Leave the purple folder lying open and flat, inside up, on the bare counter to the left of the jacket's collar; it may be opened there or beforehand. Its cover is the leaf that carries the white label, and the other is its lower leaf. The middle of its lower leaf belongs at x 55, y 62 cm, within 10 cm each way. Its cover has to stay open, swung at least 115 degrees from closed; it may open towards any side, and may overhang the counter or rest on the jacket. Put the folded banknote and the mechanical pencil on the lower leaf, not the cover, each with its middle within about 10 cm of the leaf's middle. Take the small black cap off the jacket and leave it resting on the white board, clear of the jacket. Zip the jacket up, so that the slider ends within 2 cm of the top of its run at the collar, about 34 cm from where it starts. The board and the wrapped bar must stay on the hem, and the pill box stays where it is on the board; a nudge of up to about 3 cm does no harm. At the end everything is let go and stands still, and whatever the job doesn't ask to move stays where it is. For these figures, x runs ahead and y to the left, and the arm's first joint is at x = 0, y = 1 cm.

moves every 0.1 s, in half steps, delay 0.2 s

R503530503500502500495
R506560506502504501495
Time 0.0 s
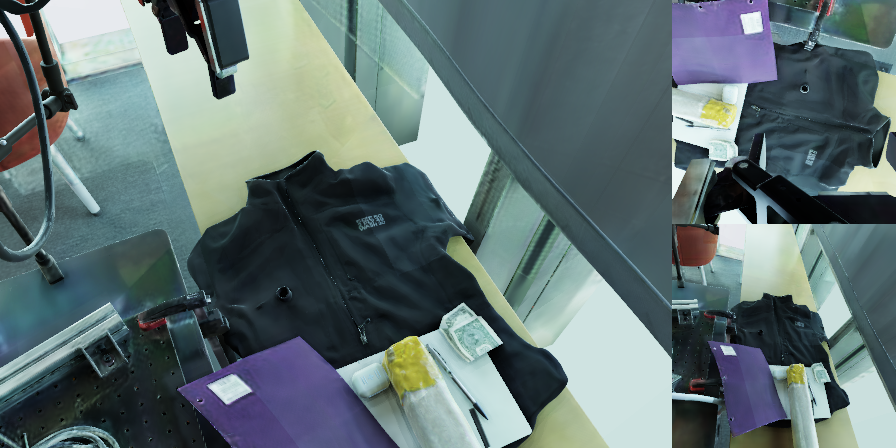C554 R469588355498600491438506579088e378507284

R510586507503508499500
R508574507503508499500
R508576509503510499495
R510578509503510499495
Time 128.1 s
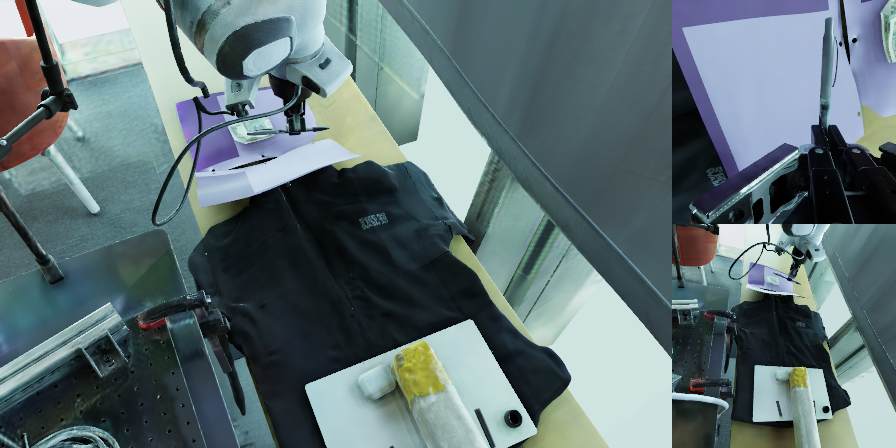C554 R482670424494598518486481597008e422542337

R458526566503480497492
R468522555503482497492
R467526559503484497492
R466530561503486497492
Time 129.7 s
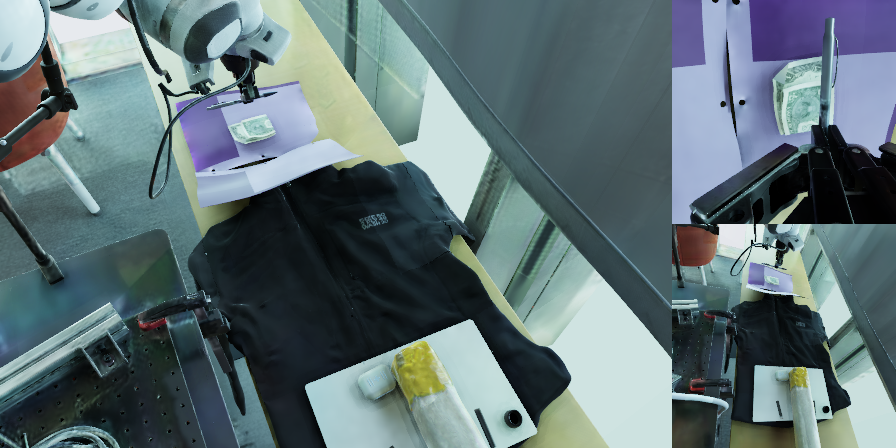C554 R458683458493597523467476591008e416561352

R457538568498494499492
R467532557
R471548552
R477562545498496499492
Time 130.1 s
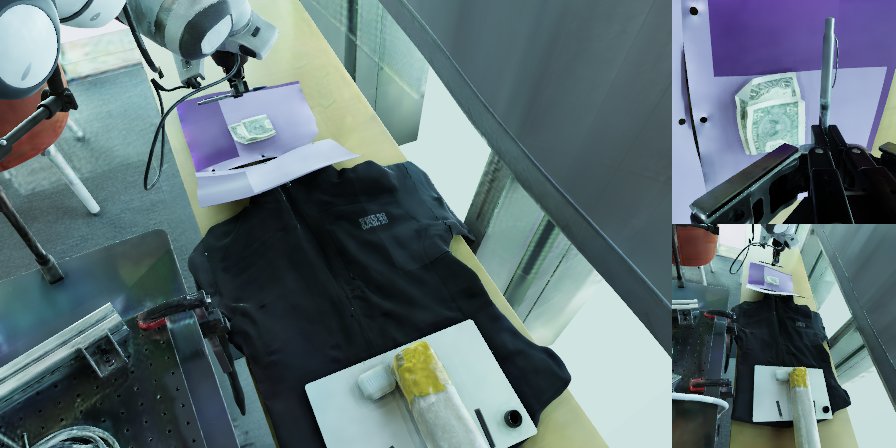C554 R450687468493597523465476590008e413571356

R480570542
R485562535
R491558527
R496552518
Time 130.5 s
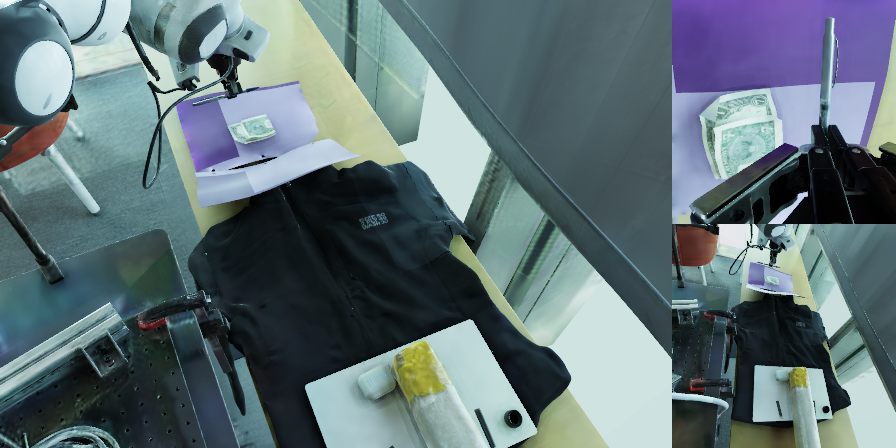C554 R446695474492597523464475590008e411582358

R500544513
R502538507
R500532506
R499522504
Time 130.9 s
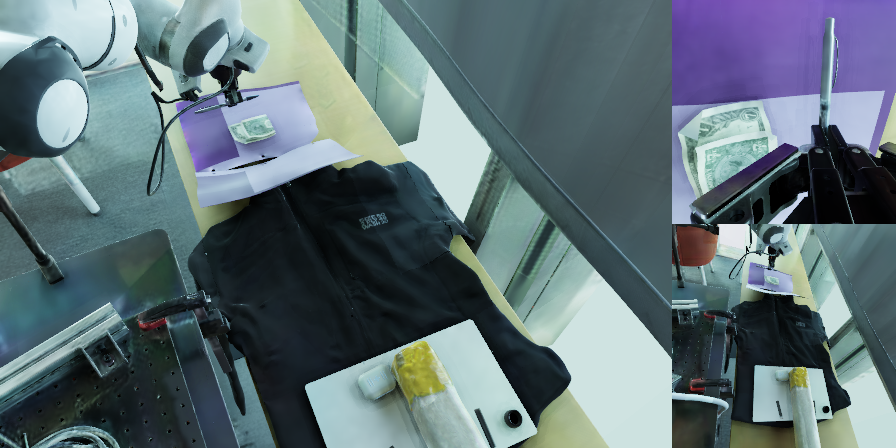C554 R445701477492597524464475590008e411592359

R497520501
R497518501
R496520499
R496522499
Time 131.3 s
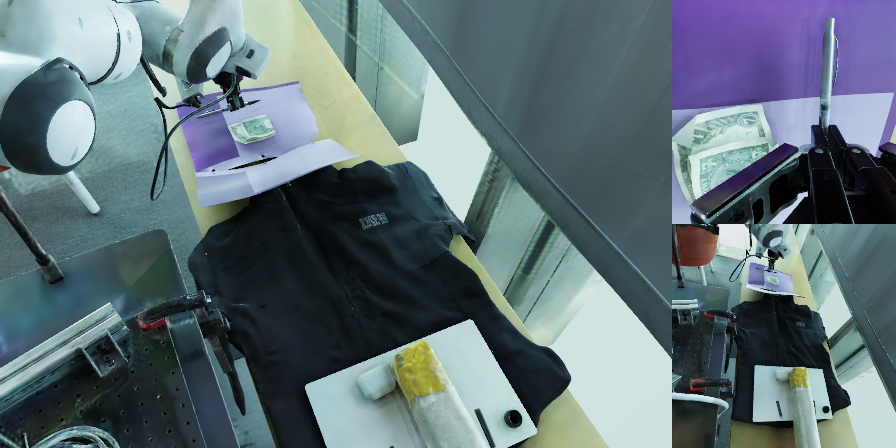C554 R446705478493597524464475590008e411598358

R497520497
R496514499498498499514
R496508499498496499509
R496504499496496499508
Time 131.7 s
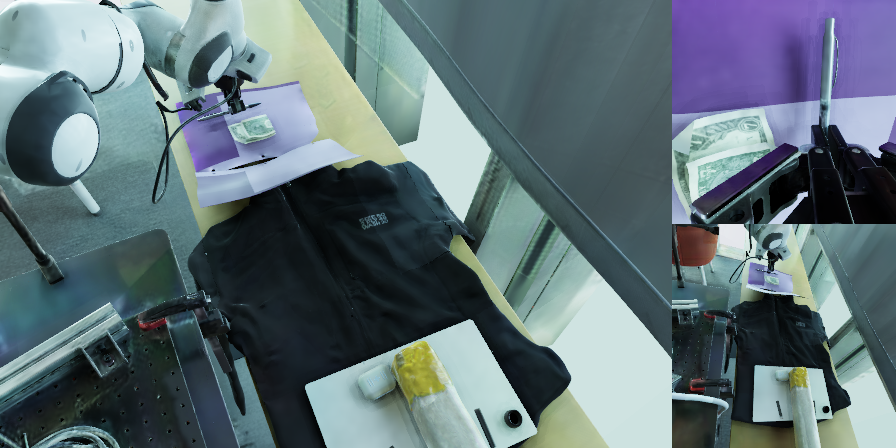C554 R446708478493597524464475590008e410602358

R497502497
R495502496
R497504497
R497504497
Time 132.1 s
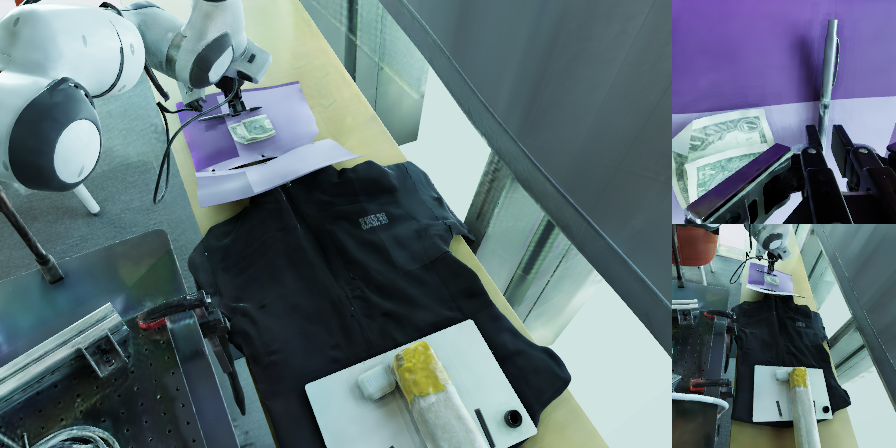C554 R446708478492597524463475590016e410604358

hold
hold
hold
hold
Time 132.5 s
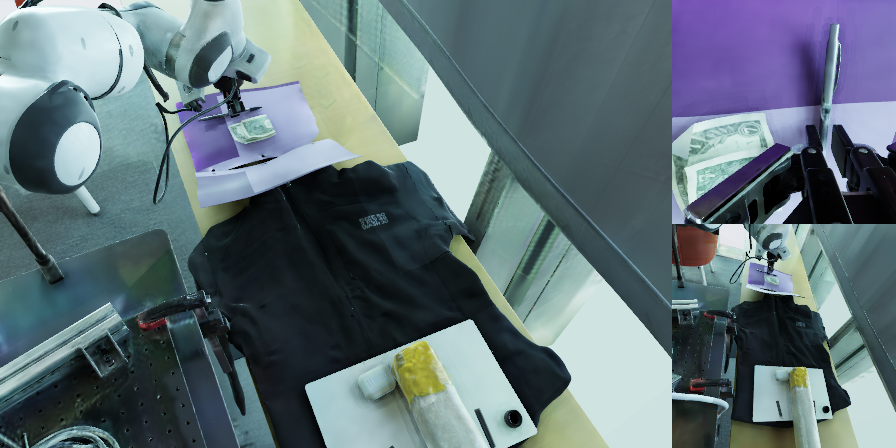C554 R445709477492597523462476590016e410605357

hold
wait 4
R501458498502500501504
R502418494
R504390487499500502519
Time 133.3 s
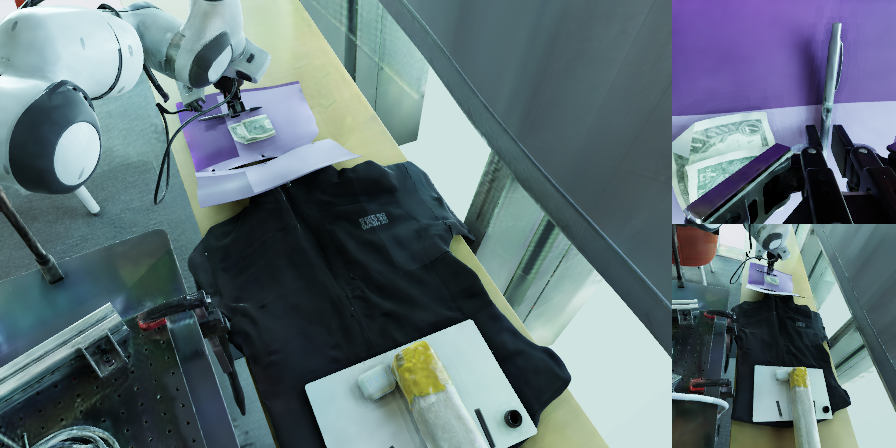C554 R445709477493597523462476590016e410604358

R503376472497500503515
R503378459497500503529
R502390446497500503520
R502400442497500503527
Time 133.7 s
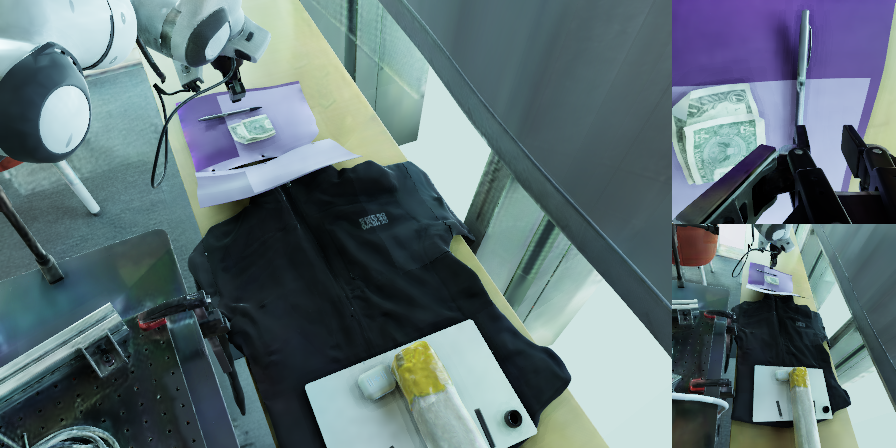C554 R447696479494597524462476589035e411592359

R499406439499498504518
R494432448499498504514
R490458459499498502509
R485482468
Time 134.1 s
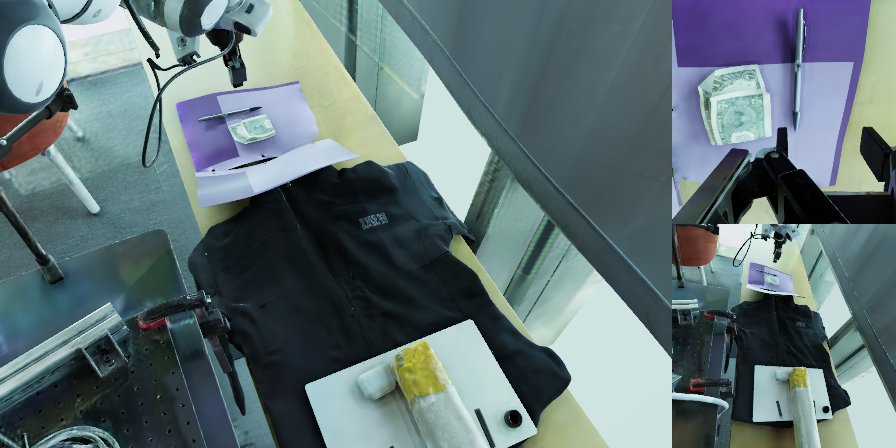C554 R449681476494597523464477590062e412575358

R485496476
R487500481
R487498488
R487498488
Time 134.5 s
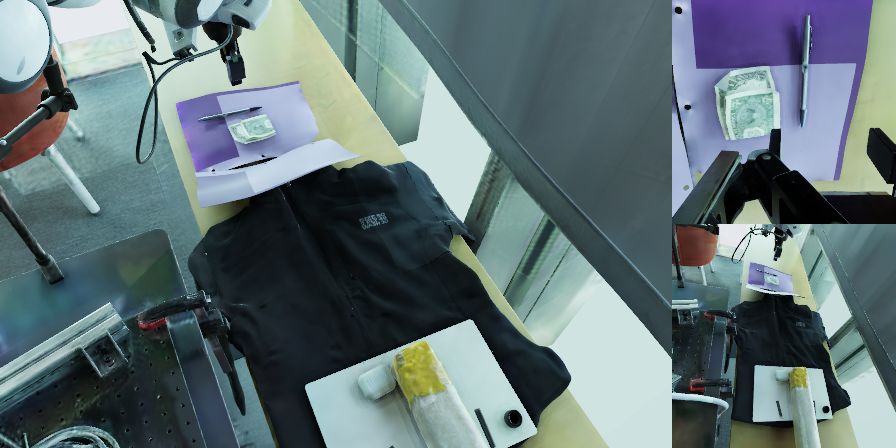C554 R449678473494597521464478591066e412569356

R485500487
R487506488
R490508493
R495508496
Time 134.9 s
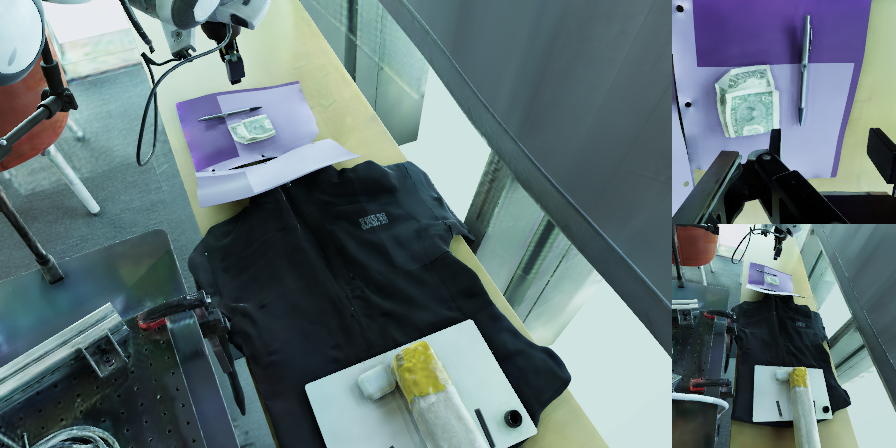C554 R449676472494597523463477590066e411566356

R497506501
R501504503
R503500505
R503500505
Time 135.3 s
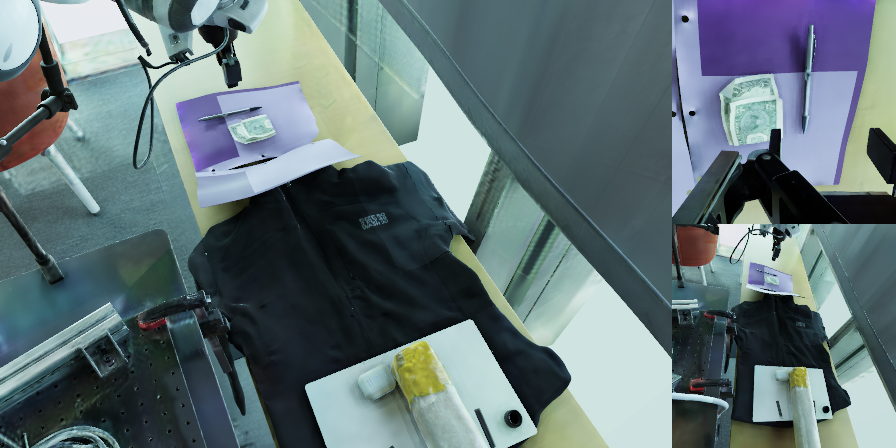C554 R447677470493597522463477590066e411565355

R503500505
R503500505
R503500505
R503500505
R503500505
R503500505
R503502503
R501504503
R502504501
R502506501
